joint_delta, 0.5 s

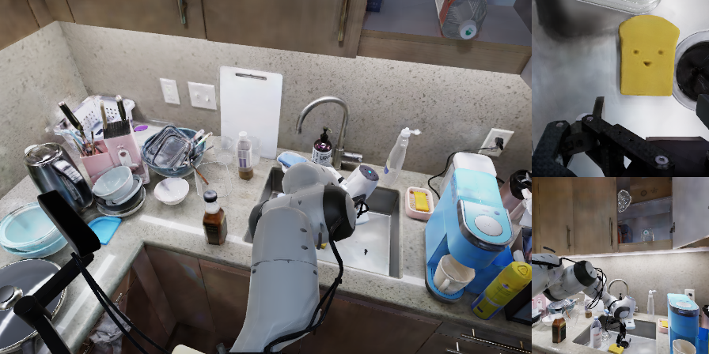R joints 17 74 -27 -71 57 130 61, 704 16 -70, 0 23 -97, 100 -4 -1, 87. Camera -107 -10 977, 67 23 -70, 33 -95 0

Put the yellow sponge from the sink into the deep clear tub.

R489528515531517511522501
